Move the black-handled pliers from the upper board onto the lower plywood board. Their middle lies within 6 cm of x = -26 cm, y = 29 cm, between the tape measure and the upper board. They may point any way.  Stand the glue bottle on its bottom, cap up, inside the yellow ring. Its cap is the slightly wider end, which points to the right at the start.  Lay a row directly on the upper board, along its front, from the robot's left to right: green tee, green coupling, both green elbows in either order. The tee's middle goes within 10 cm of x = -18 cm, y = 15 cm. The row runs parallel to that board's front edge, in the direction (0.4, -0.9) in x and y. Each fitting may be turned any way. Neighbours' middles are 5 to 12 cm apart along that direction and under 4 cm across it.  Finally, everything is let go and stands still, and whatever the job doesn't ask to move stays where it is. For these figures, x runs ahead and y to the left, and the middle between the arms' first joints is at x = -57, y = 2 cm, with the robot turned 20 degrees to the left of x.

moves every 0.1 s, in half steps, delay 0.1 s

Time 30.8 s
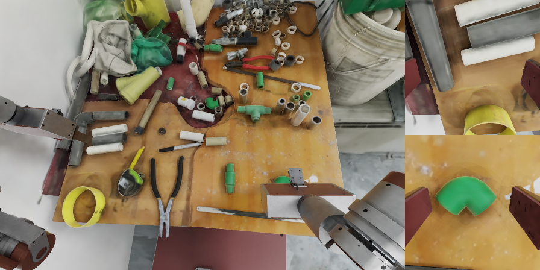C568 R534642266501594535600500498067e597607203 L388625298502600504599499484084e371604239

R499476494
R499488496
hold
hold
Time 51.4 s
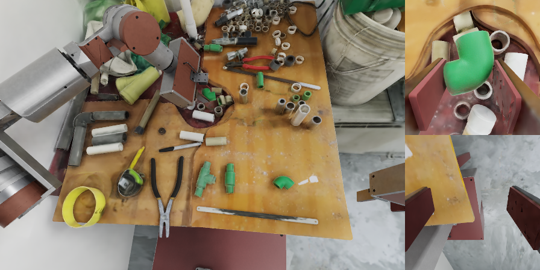C568 R577631254484598493595513471063e619599198 L490636324541591497475507403036e405563266

L651482219498588498500e570548450
L617474234497580496500e566542451
L564480322500552498500e544526466
L524492428500522498500e518510485
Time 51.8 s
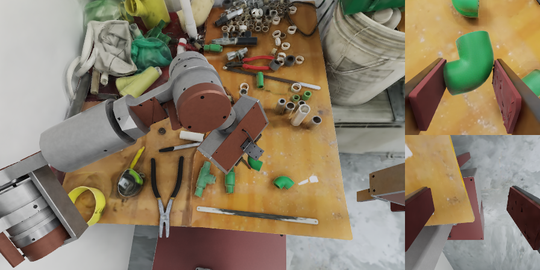C568 R577631254484598493595513471063e619599198 L516632272533591474428507431036e416570259

L504500487
hold
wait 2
L498526500e499510494
L497576496e500528484
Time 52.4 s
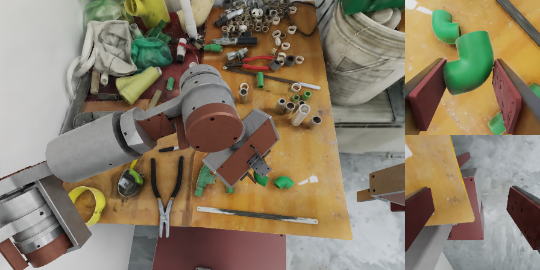C568 R577631254484598493595513471063e619599198 L516634271533591473426507433036e417573257

L495584495e499532480
L495542497e499516490
L500508498
hold
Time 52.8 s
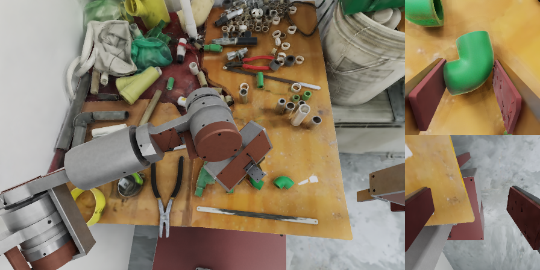C568 R577631254484598493595513471063e619599198 L515646270533591473426506433036e417576254

hold
hold
L500500500500500500515
L498498500500500500515
L494488503500500500505
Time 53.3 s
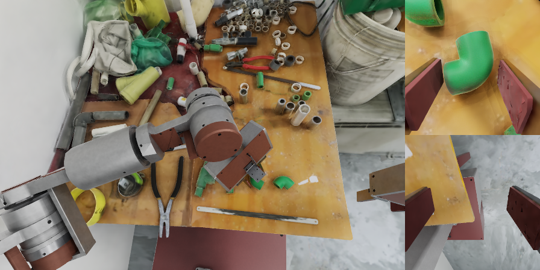C568 R577631254484598493595513471063e619599198 L515645270533590473426506433050e417576254

L493478507e499508494
L491474509e499508494
L489474510
L491476507
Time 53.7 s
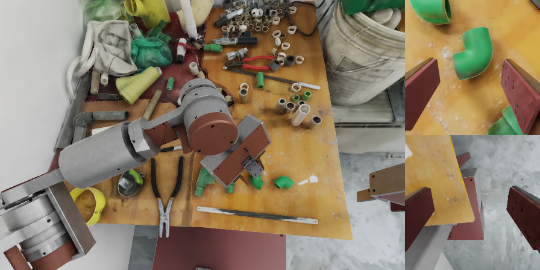C568 R577631254484598493595513471063e619599198 L514640271533591473426507433050e416577255

L495482505
L493482505
L491476507
L491474509
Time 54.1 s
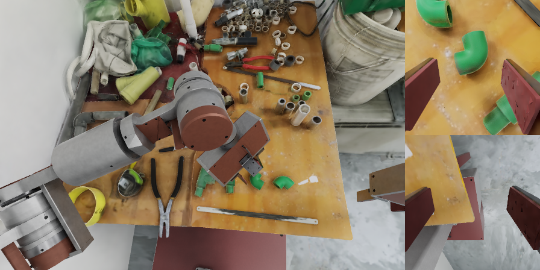C568 R577631254484598493595513471063e619599198 L512636272533591473426507433050e415576256

L491474507
L491474507
L493482505
L498492502
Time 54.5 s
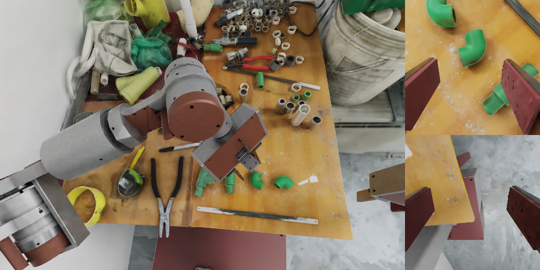C568 R577631254484598493595513471063e619599198 L510631274533591473426507433050e414574257

hold
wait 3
L490508514505496505500e498498502
L465524551515488518500e499490506
L435536598526480531500e498480512
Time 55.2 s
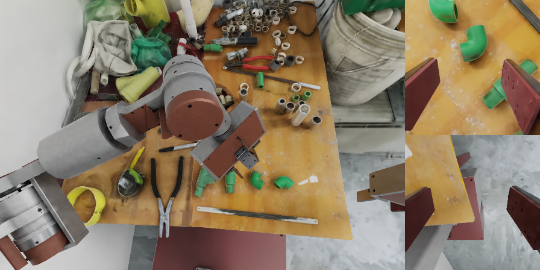C568 R577631254484598493595513471063e619599198 L507633278529593479429506430050e414573259

L408534636537472537500e496474517
L389518659546468542500e495472519
L383498659548468542500e497468519
L391478644547470534500e496472517
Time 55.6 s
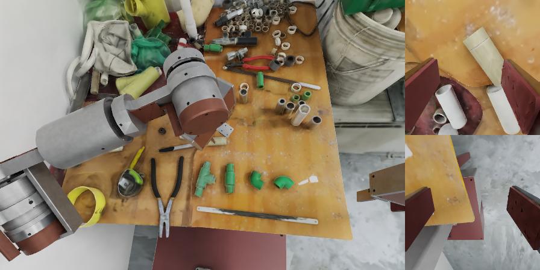C568 R577631254484598493595513471063e619599198 L485637310500599513445511417050e413567262

L413468613538476525500e496478513
L447474570525486517500e501484508
L481488525509496507500e502494502
L497498505
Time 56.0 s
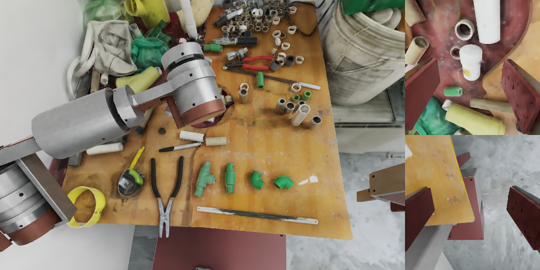C568 R577631254484598493595513471063e619599198 L472632327484594531453521414050e413564264

hold
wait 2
L499518508e504502497
L491558523498500498500e509508493
L484586530e514512488
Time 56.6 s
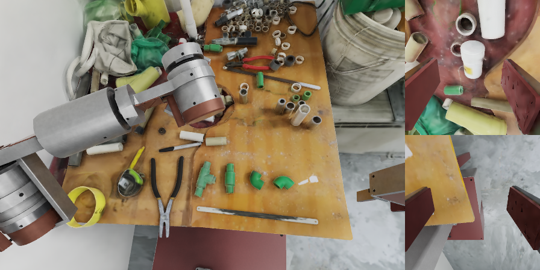C568 R577631254484598493595513471063e619599198 L470637330484594531453520414050e413564263

L485570522e513508490
L493528509e507502495
L498506502
hold
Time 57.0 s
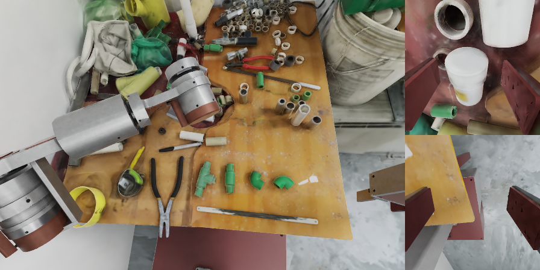C568 R577631254484598493595513471063e619599198 L468647332484594530453519414050e415566262

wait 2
L502500500
L502502502500498500500
L504502501
L504502501e522512483
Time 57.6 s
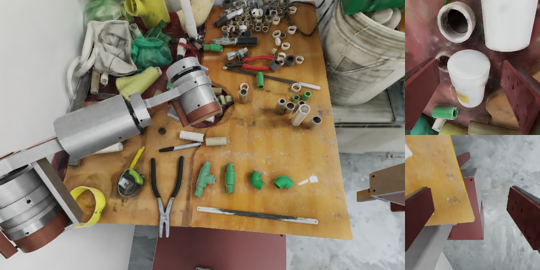C568 R577631254484598493595513471063e619599198 L468648332484594530453519414050e416566261

L502502502500498500500e520516481
L502500502
L502504500
L500504500
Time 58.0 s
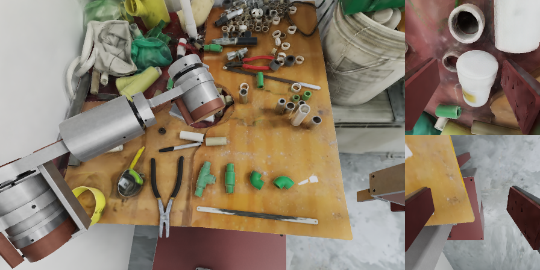C568 R577631254484598493595513471063e619599198 L469647333483594530454520413050e418567259

L498504500
L498506502
L498504502e509506491
L500504500e509506491
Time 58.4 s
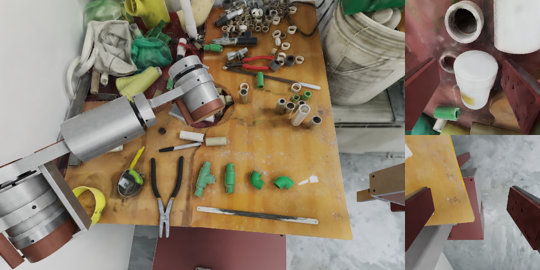C568 R577631254484598493595513471063e619599198 L469648334484594531454521414050e419567259

L502504500
hold
hold
hold
